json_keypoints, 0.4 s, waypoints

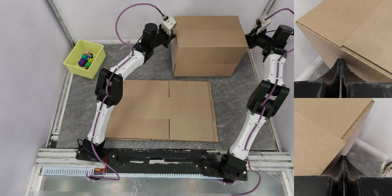R 643 -376 216, 77 60 -20, 63 -77 10, 0. L 610 -17 227, 72 -68 -14, -69 -71 -15, 0. Camera -166 -6 977, 46 10 -88, 13 -99 -4
{"right": {"points": [550.4, -448.0, 239.1, 636.9, -367.9, 214.5, 649.5, -383.4, 216.6]}, "left": {"points": [523.3, 64.3, 243.3, 603.4, -23.8, 225.6, 617.2, -9.7, 228.5]}}

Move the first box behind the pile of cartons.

{"right": {"points": [545.8, -432.4, 248.1, 624.9, -343.9, 227.9, 638.8, -358.1, 230.2]}, "left": {"points": [510.0, 48.2, 245.1, 584.2, -45.9, 233.3, 598.9, -32.6, 236.4]}}
